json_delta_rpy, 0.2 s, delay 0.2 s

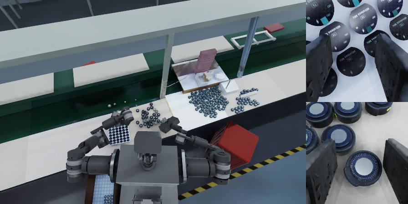R 431 -99 20, 55 45 -70, 64 -77 1, 37. L 396 279 27, 4 33 -94, 22 92 33, 34. Camera -134 -15 1278, 52 0 -86, 2 -100 1

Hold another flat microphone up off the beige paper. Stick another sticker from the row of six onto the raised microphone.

{"right": {"grip": 0.26}, "left": {"position": {"x": -0.2, "y": -1.3, "z": 0.6}, "rotation": {"roll": -0.2, "pitch": 0.2, "yaw": -0.2}, "grip": 0.21}}
